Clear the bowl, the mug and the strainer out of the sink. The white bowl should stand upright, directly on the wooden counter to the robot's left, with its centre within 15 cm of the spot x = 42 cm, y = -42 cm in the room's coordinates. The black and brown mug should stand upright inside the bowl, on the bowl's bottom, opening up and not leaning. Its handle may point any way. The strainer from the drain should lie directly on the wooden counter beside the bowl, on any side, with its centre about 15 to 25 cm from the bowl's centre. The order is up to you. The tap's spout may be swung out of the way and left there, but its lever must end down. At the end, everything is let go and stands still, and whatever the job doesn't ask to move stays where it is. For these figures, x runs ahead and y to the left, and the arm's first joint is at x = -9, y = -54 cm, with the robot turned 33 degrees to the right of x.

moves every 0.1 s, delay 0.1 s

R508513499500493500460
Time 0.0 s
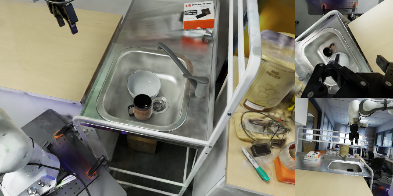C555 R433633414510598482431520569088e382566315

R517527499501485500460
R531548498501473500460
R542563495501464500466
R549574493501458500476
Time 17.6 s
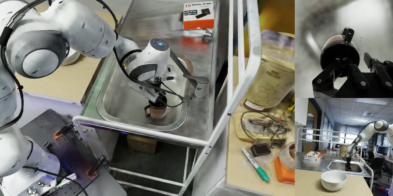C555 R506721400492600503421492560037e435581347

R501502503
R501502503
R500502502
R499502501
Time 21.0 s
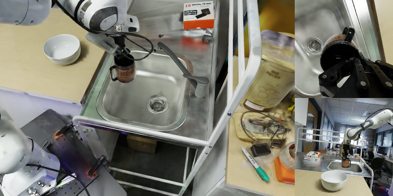C555 R464676426493600504419492558008e404566333

R427467532500503499493
R426470535500503500493
R427471538500503500493
R427470540500503501493
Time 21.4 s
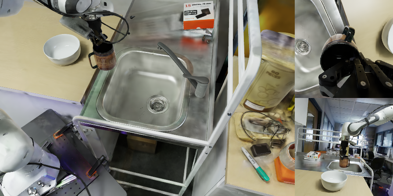C555 R441668438495600504419493558008e398565331

R428470542500503501493
R429470543500503501493
R430476543500503501493
R431482543500503501493
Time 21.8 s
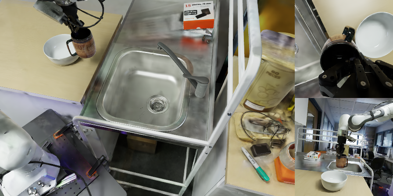C555 R415660451495600505419493558008e395566334

R435493537499503501493
R439502533499503501493
R451508525
R461511520
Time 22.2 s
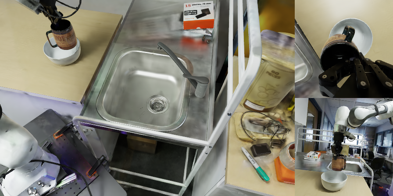C555 R396660458493600505420492559008e395567338

R479508516
R493503513
R501499511
R505497510
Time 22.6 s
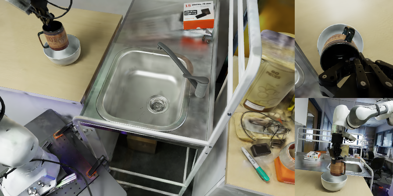C555 R390663460492600503420492559008e396568341

R505496509
R505496508
R504497507
R503499505
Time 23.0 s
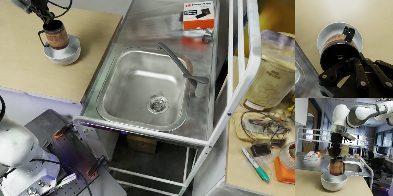C555 R391662462493600504421492560008e396568342

R502500503
hold
hold
hold
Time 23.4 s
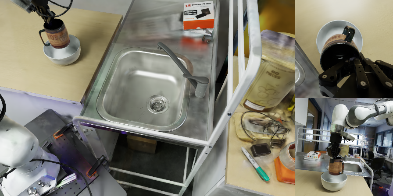C555 R391662463493600505421492561008e397568343

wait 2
R500513499
R500526498
R500539498
R500546497
R499545496
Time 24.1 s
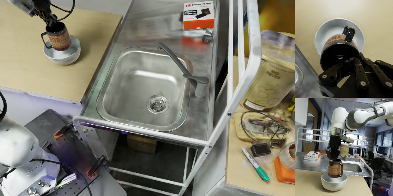C555 R392670463493600505421492561008e398569345

R498541496
R497531496
R497523496
R497513496
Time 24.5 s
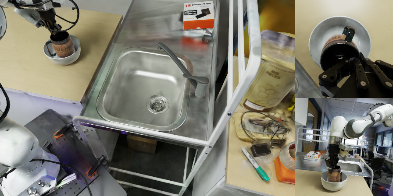C555 R392681463493600504421492561008e400570349

R497507496
R497503496
R498502495
R498502495
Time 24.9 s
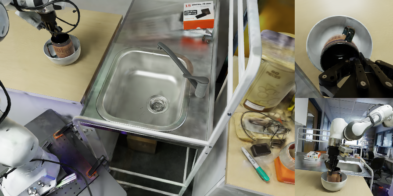C555 R392682463493600505421492561008e400571349

R498502495
R498501495
R498501495
R499501495
R499501495
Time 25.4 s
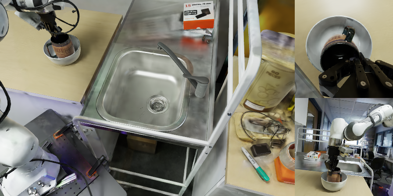C555 R391682463493600505421492561008e400571349

R500501495
R500501496
R501501497
R501501498
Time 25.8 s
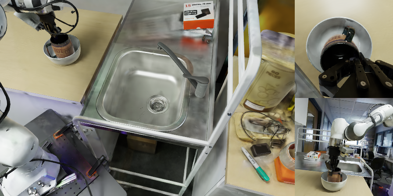C555 R391682462494600505421492560008e400570348

R501501498
R501501498
R501501498
R501501498
R501501498
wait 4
R500501499499500500526
R500501499499499500526
R500501499499499500525
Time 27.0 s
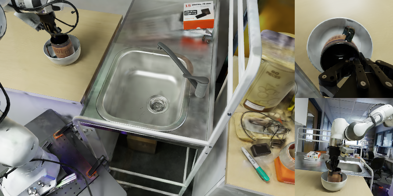C555 R392683461494600504421493561019e400570348

R498498504501499500514
R498481505501499500505
R499466505
R506451501501501500500
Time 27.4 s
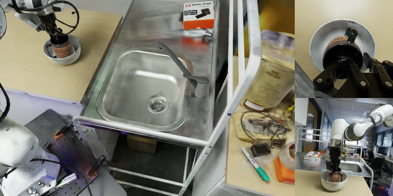C555 R392679461494600503421494561033e399569346

R513443497501502501500
R534452488501507501500
R554465480500511500500
R571484473500516500500
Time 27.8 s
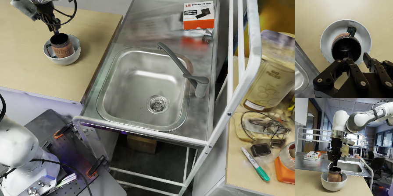C555 R400667458495600504426494567033e397568341

R580498467499518500500
R581513464499520501500
R579521463499521501500
R575531465500521500500
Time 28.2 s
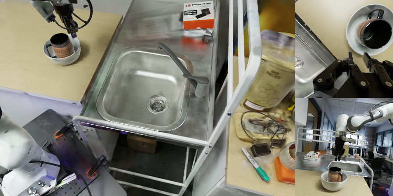C555 R425668447496600501441497581033e398566336

R572539469501521499500
R569546471501522499500
R569550473501522498500
R570554475501522498500
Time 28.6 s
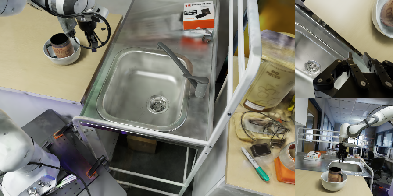C555 R446679436496600501461497592033e402567335

R572556477500522497500
R574557477499521497500
R574557478499521497500
R574557479499521497500
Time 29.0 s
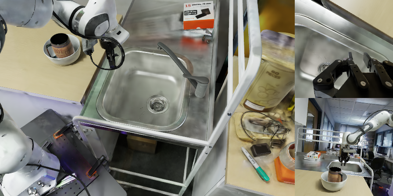C555 R467694425497600501482498598033e411569339

R575557479499520497500
R574557482499518498500
R573556484499516498500
R571557486500512498500
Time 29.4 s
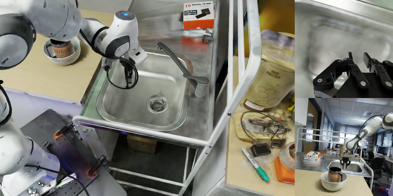C555 R489711414498600500504500600033e424575345

R569558488500510498500
R565558489500507498500
R563558490500504498500
R555552493
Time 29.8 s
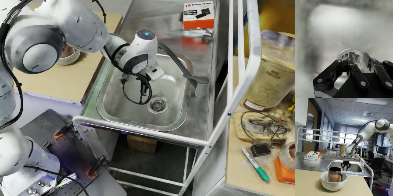C555 R504724408498600499514501599033e435582349

R548546496
R534532501501497498500
R523520505501497498500
R515511508501497498500
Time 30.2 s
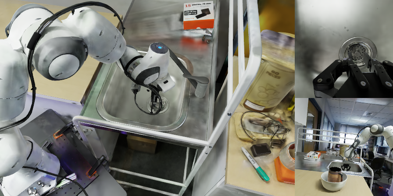C555 R513734404498600499516501599033e443590352

R511507508501496498500
R509506507501496498500
R507506506500496498500
R506507505501497499500
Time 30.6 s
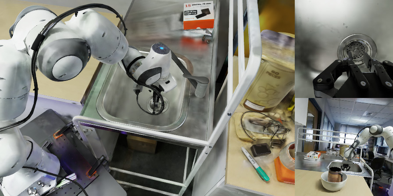C555 R515734405499600499514501599033e445591353

R504506504
R502504503
R501501501
hold
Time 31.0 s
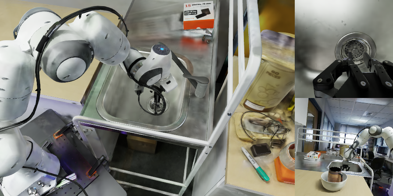C555 R516736406499600500512500599033e446593353

R500498500
R499498499
R499498499
R498499499
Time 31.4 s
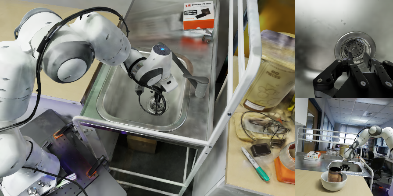C555 R516736407499600500512500599033e447593353

R498499499
R498499499
R499499499
R499499499
R500512499
R501524500
R501532500
R502535500
R504531501
R506526502
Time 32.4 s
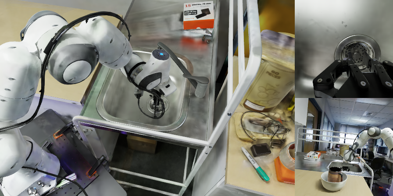C555 R514744406499600500512500599033e449597355

R507517502
R507510502
R507506502
R507504501
